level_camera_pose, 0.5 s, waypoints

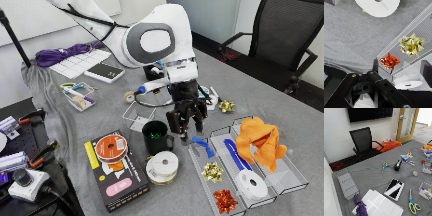R 62 458 374, 16 87 -47, 70 24 67, 66. Camera 609, -4 67 74, 100 5 0
R516614343516587453570524567066

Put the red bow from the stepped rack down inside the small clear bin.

R529622320523597489505510599066
